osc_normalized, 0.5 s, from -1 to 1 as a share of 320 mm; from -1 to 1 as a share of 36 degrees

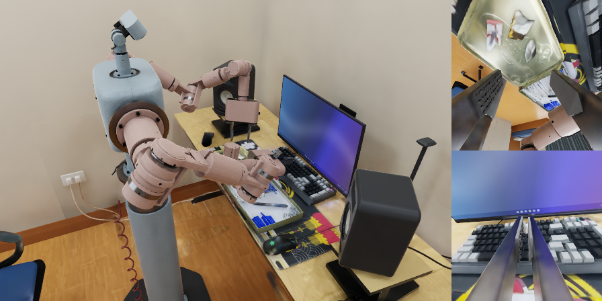R 626 -33 112, 96 13 -24, 10 -99 -13, 6. L 466 152 153, -15 -22 -96, 82 -57 1, 68. Camera -72 -994 953, 31 76 -56, 93 -38 0

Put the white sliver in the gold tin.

[-0.040, 0.069, 0.004, -0.010, -0.014, 0.144, 0.92, 0.000, 0.000, 0.000, 0.000, 0.000, 0.000, -0.66]
